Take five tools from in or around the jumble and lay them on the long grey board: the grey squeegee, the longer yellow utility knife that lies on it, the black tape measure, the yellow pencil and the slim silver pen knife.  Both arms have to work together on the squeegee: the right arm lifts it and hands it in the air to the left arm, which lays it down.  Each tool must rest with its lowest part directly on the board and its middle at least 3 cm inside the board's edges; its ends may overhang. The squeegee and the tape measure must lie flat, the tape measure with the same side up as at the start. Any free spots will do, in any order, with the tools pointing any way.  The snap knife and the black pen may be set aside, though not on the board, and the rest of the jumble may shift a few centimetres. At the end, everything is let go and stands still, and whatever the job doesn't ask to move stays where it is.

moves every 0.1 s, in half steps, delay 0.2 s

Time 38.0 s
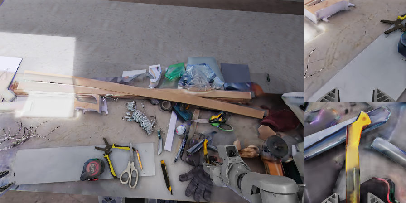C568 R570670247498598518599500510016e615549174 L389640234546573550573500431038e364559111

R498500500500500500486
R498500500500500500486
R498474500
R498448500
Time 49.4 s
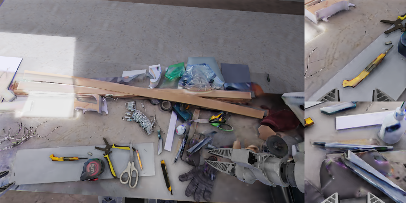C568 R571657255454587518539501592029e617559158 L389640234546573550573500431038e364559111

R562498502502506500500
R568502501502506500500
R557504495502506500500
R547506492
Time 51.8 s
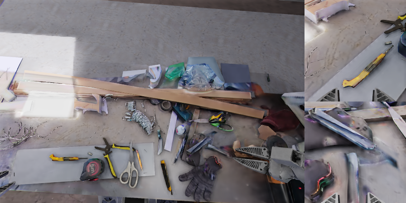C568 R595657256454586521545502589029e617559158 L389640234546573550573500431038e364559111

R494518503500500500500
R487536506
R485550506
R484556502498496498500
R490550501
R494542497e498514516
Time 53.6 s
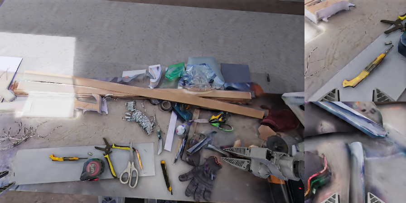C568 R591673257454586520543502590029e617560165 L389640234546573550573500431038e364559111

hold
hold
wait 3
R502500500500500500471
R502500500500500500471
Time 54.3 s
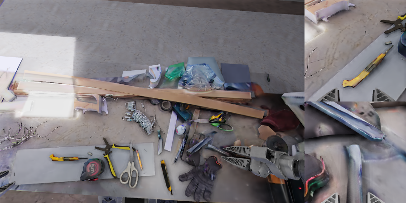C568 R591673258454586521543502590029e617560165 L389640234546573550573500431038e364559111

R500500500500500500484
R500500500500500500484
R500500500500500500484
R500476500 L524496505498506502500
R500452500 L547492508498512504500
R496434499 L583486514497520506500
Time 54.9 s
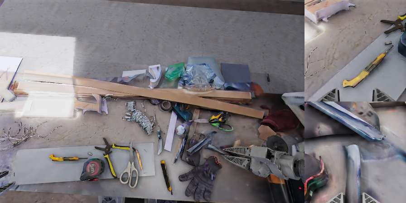C568 R591671258454586521543501590018e617560163 L390640234547574549572500430038e364559113

R494424501 L604484521497524506500
R475428505504496502490 L612482524497526506500
R459434507506490503490 L612482522497526506500
R427446505508480501490 L600484519499524506500
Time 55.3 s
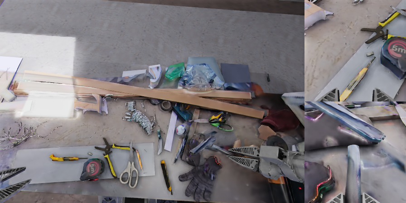C568 R590659257454586520542502591018e617559159 L408637238551576540560501420038e363555121

R401458502508472499490 L587488517499522506500
R386474492508468499490 L569490513497516506500
R382482491508468499490e499488522 L555492511498512504500
R377486486508470499490e499490526 L539494509500510502500
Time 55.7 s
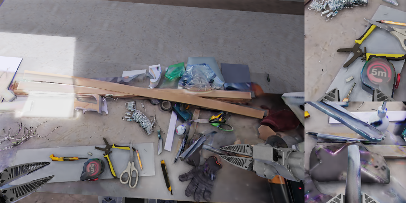C568 R572650257451585517526496596018e617556160 L426634241553579531548502412038e362551133

R380500477504472499490 L527496507500508502500
R381496481506476499490 L523494507
R379492485506480499490 L521494507500504502500
R379492483506486499490 L520498504500504502500
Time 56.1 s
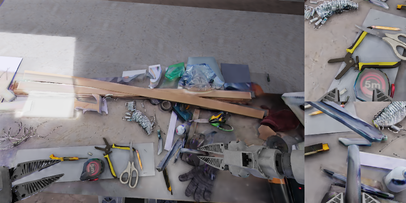C568 R544646256448585513505488599018e616551168 L433634242554580527543501410038e363550140

R381494483506490497490e486476547 L521484513504506502500
R387494482504494497490e482478548 L520474517506506501500
R394500479504496499490 L517468522506504501500
R416502481 L516482514502504502500
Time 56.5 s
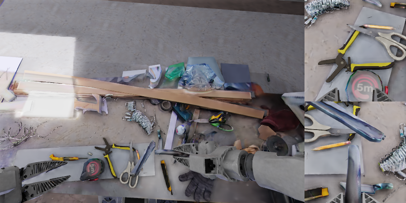C568 R523643256448584515500482598018e614546175 L436635242554580525540501409038e363551143

R432502483502496498490 L518470520506504503500
R451502488 L519466523508504501500
R461502489 L520478515504506501500
R473502493500500498490 L518482514504506502500
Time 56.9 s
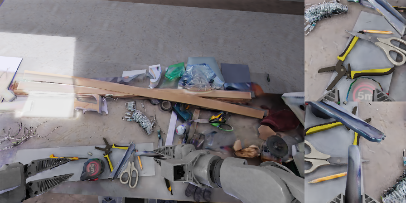C568 R507642254448584517498480598018e610542184 L440635242554581522537500407038e363553148

R479504493 L520472521506504503500
R483502494e497508510 L520474519506504503500
R487502494500500500490e497508506 L520472521506504501500e497514522
R493508491 L520474519506504501500e497532526
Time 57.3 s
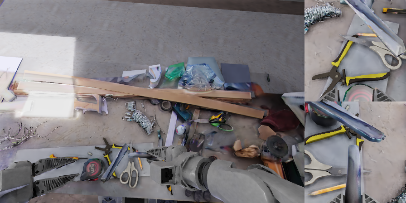C568 R502641254449584518498478598018e608541187 L444634243554582520534501406038e363555152

R495506493 L526478515504506501500
R497506494 L533484512502508500500
R499504496 L534476516504508501500
R501502496 L542476517502508500500e508536549
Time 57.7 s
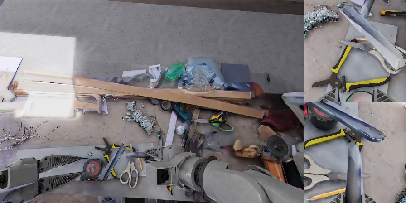C568 R501641253449584517498479598018e607541188 L449633244553583518530501405038e364560159

L548480516502510500500e511530556
L568474517502514500500
L576472522502516502500
L589464527502520502500
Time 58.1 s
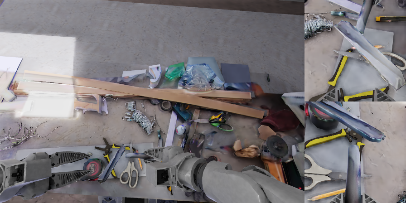C568 R501641253449584517498479598018e607541188 L458632246553584512522500403038e367564172

L597464528502522502500e548478603
L587464527504520501500e546466586
L571462529506514501500
L556472519504512502500
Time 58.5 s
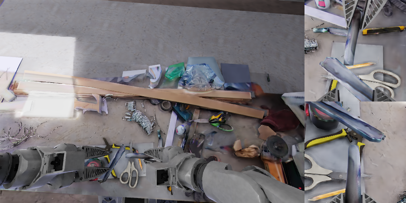C568 R501641253449584517498479598018e607541188 L473629249552585504510499401038e374564187

L545482512502510502500
L533486510500508500500e521466527
L528490505e514462520
L514484514
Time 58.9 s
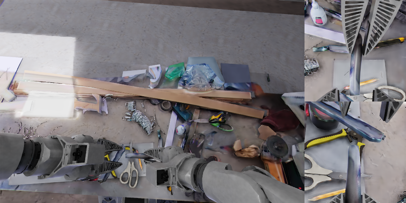C568 R501641253449584517498479598018e607541188 L482627250551586500503499400038e380559196

L507490507
L504496501
L504498501
L504498499
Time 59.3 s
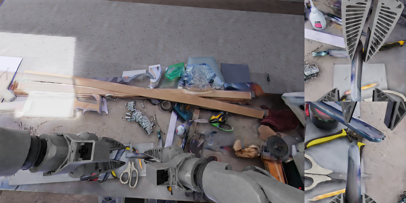C568 R501641253449584517498479598018e607541188 L483626252551586501503500400038e381556197

L504498499
L504498499
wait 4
L512520502
L522540501
L528552500
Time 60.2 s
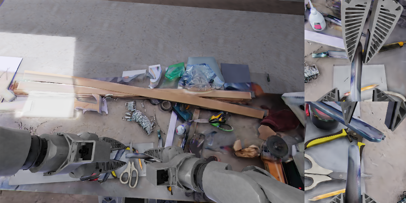C568 R501641253449584517498479598018e607541188 L485626252551586502503500400038e382557198

L528554500e516510516
L524546499e512502514
L517526506
L514520504
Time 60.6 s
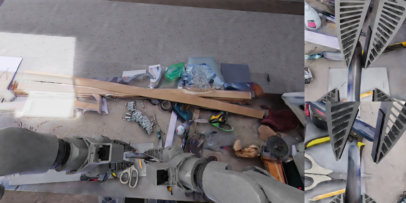C568 R501641253449584517498479598018e607541188 L490637251551586501502500400038e384560200

L510520499
L508516501
L506514503
L504510502
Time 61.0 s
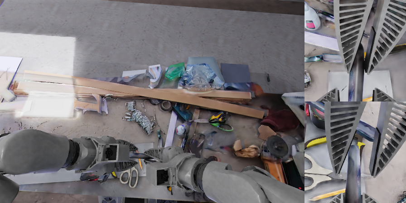C568 R501641253449584517498479598018e607541188 L493640252551586501502500400038e385561201

L502508502e502492502
L500506502e502490502
L495498507
L493500505
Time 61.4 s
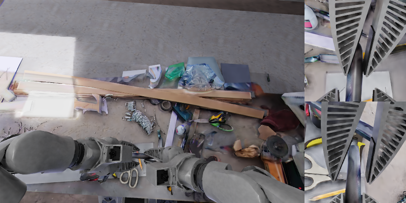C568 R501641253449584517498479598018e607541188 L494642251551586501502500400038e386561202

L494502503
L494500503
L494500503
L496500501
hold
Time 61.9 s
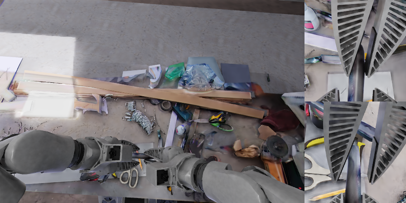C568 R501641253449584517498479598018e607541188 L494642252551586501502500400038e386561202

hold
hold
L498500500500500500462
L500500500500500500462
L500500500500500500483
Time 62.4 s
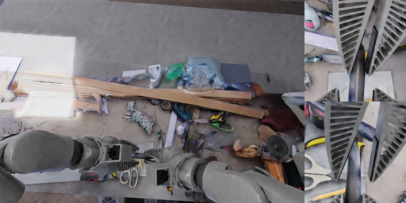C568 R501641253449584517498479598018e607541188 L493642252551586501502500400017e386560202

L500500500500500500483
L500500500500500500483
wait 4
R500500500502500500523
R500500500502500500524
R500502502500498500520
hold
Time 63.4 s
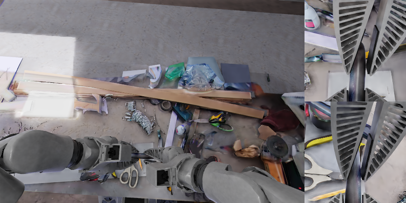C568 R501641252449584517498479598038e608541188 L493642252551586501502500400017e386560202

hold
hold
hold
R511478493 L476500499
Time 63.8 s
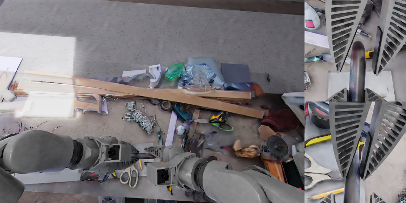C568 R502642253449584517498479598039e608541187 L493642252551586501502500400017e385560201

R524458489 L452500500
R537454493498518500500 L415504499502502500490
R545458494496534501500 L392508494502504500490
R539482497496544501500 L378516491500508502490
R528504502496550503500 L377520486500510502490
